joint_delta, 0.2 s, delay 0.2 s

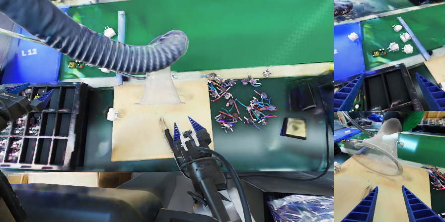R joints 47 -41 17 -136 -6 1 -81, 243 -180 103, 85 39 -36, 42 -91 0, 50. L joints 24 37 27 -142 56 59 96, 348 323 190, 79 -21 -58, -26 -97 -1, 103. Camera 158 -213 711, 20 14 -97, 3 -99 -14

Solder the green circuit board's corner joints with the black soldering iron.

R523578603500573561430501
